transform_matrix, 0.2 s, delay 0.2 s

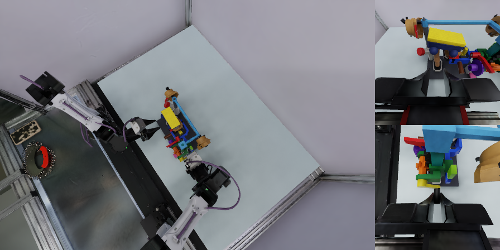R 263 -132 102, 7 86 -51, 100 -5 4, 16. L 221 103 136, 99 -4 -15, -4 -100 -1, 36. Camera 217 -169 955, 15 21 -97, 81 -59 0
right matrix: -0.013 0.998 0.066 0.263 0.508 -0.050 0.860 -0.132 0.861 0.044 -0.506 0.102; gripper: 0.016
left matrix: 0.150 -0.039 0.988 0.221 -0.013 -0.999 -0.038 0.103 0.989 -0.007 -0.150 0.136; gripper: 0.036

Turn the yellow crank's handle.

right matrix: 0.026 0.999 0.035 0.244 0.499 -0.044 0.866 -0.131 0.866 -0.005 -0.499 0.095; gripper: 0.000
left matrix: 0.151 -0.039 0.988 0.221 -0.014 -0.999 -0.037 0.103 0.988 -0.008 -0.151 0.136
